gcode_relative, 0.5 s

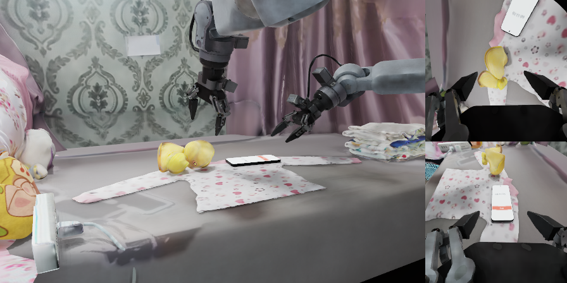R 539 164 74, 16 78 -60, 98 -20 1, 98. L 530 417 133, 37 -1 -93, -88 -31 -35, 97. Camera -248 770 263, 88 -43 -20, -44 -90 -1

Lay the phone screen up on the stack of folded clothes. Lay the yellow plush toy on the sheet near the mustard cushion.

T1 G91 G1 X3.7 Y13.8 Z-6.7 A-0.5 B0.4 C2.6 S98.4
T2 G91 G1 X0.9 Y-0.7 Z0.5 A0.0 B0.0 C0.0 S98.2
